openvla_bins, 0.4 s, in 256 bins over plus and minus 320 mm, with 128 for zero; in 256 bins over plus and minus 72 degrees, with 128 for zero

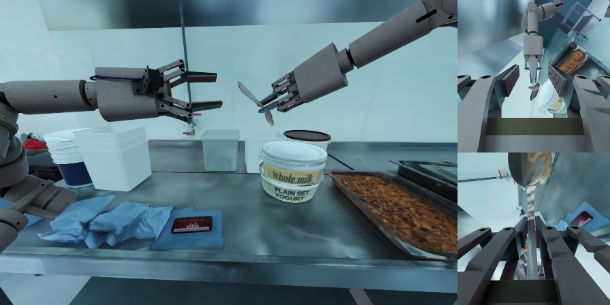R 100 -131 444, -63 22 75, 19 97 -13, 12. L -30 -123 311, 95 -14 27, 18 98 -12, 50. Base. Head 0 19. Camera 452, -1 -94 -33

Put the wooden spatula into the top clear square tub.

126 128 127 128 128 128 0 128 128 128 128 128 128 157 128 128 128 128 128
